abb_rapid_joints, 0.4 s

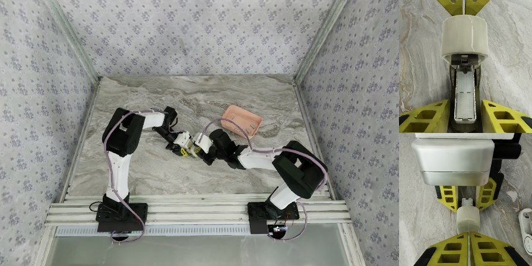R joints 45 90 35 13 -12 -11, 247 -5 69, 36 67 -65, 89 -46 2, 0. L joints -25 124 75 -46 48 97, 275 48 13, -36 -65 -67, -88 48 0, 27. Camera -172 -6 948, 50 0 -86, -1 -100 0
T_ROB_R: MoveAbsJ [45.2,89.7,35.0,13.3,-12.2,-11.4], vmax, fine, tool0;
T_ROB_R: g_MoveTo 0.0;
T_ROB_L: MoveAbsJ [-25.3,124.3,74.7,-45.8,47.9,97.5], vmax, fine, tool0;
T_ROB_L: g_MoveTo 26.8;

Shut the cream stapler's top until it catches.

T_ROB_R: MoveAbsJ [45.7,92.1,37.3,13.4,-11.4,-9.3], vmax, fine, tool0;
T_ROB_L: MoveAbsJ [-25.3,124.0,74.6,-45.7,48.1,97.5], vmax, fine, tool0;
T_ROB_L: g_MoveTo 44.9;
